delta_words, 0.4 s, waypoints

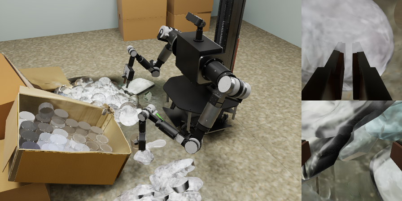R -218 1192 1990, -26 96 -9, -33 0 94, 74. L -55 1261 1252, -2 100 3, 0 -3 100, 6. Camera 1391, 0 56 83, 100 0 0

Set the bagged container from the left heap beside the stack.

L right 6 down 36 away 6 tipnear 2 cw 1 tipright 1 close 6
